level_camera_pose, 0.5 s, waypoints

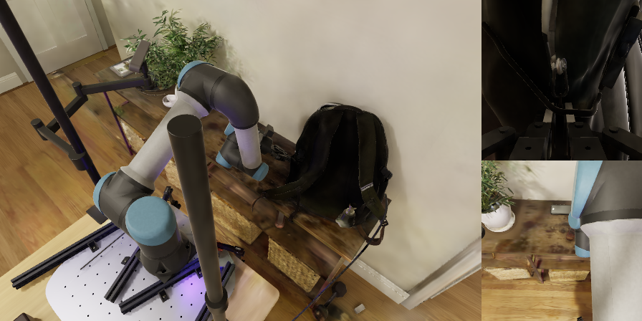R 210 955 819, 87 41 -26, -5 -47 -88, 6. Camera 1378, 0 76 65, 100 0 0
R552739455587541474495453412006

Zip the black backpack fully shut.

R550726464586549484495477403000
